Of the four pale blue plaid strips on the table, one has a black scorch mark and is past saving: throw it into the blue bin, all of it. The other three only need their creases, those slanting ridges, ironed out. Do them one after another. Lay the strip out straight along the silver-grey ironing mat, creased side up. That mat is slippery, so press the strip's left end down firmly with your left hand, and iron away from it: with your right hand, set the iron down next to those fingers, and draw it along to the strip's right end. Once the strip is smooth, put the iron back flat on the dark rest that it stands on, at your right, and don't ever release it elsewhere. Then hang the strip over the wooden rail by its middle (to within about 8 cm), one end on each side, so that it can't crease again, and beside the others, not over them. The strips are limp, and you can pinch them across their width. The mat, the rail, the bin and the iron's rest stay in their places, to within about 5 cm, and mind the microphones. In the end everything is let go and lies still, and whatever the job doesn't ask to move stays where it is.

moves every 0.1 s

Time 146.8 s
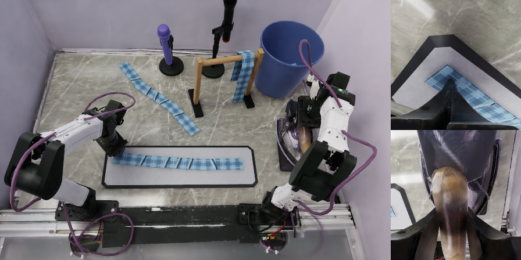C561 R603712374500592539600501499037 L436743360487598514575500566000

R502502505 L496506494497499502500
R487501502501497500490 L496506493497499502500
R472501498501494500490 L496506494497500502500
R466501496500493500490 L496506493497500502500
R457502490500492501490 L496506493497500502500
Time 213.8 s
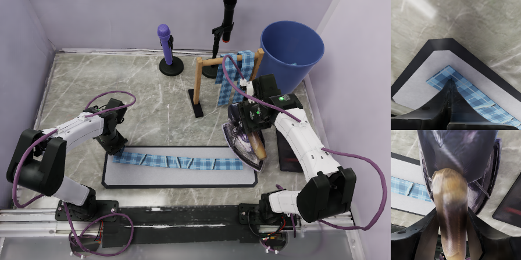C561 R551709368484591539593500537037 L436743361485598513575502566000

R463508490499496496490 L498509494
R464508492499497496490 L497509494
R464507495500497496490 L497508494
R463507498500497496490 L497508494
R462504502501497496490 L498508494
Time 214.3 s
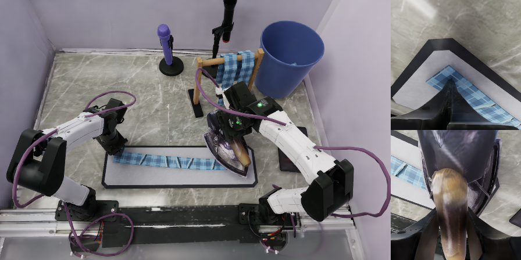C561 R535710361480592535588501548037 L436743361485598513575502566000

R459501505503497497490 L498509494
R457498506504496497490 L497509494
R457498506504496498490 L497508494
R456498507504496498490 L497508494
R456499506504496498490 L497508494
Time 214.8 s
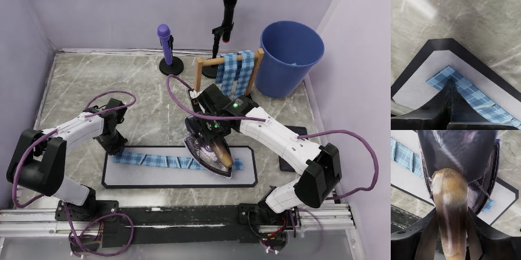C561 R517709358476592532582501558037 L436743361485598513575502566000

R457499506505496498490 L497509494
R456499505505496498490 L497508494
R455499505505495498490 L498508494
R455499506505495498490 L498508494
R455499505505495498490 L497509494
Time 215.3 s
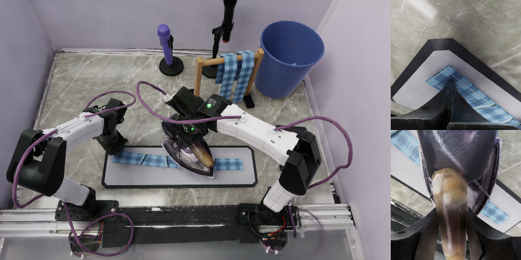C561 R499709356472591529574502567037 L436743361485598513575502566000

R456499504505495498490 L497509494
R458499503506495498490 L497508494
R458500502505495497490 L498508494
R459502501505495497490 L497509494
R460502501505495497490 L497509494
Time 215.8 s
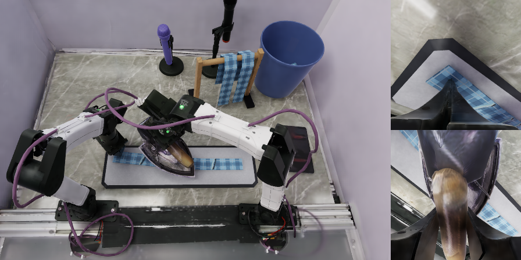C561 R480709354468591527566501575037 L436743361485598513575502566000

R470514501504497496490 L497508494
R480525501504498495490 L498508494
R495533503503500493490 L497509494
R504537505502502492490 L497509494
R510540507502503491490 L497509494
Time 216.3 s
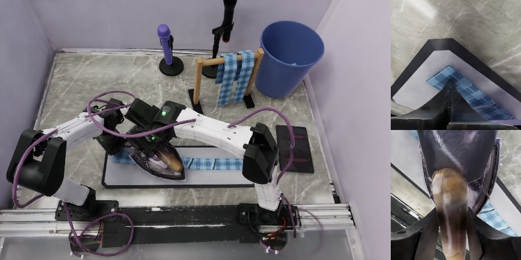C561 R472715351469592524562501579037 L436743361485598513575502566000

R513543506502503491490 L497509494
R520539505501503490490 L497508494
R526533504502503489490 L497508494
R531525504502502489490 L498509494
R534519503502502489490 L498508494
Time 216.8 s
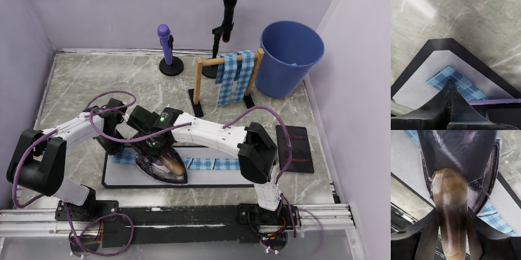C561 R474723350472594522562500579037 L436743361485598513575502566000

R543520501502502488490 L497509494
R551521500501502485490 L497509494
R565521499500500485490 L497509494
R577522497498499483490 L498508494
R572522497498498483490 L497508494
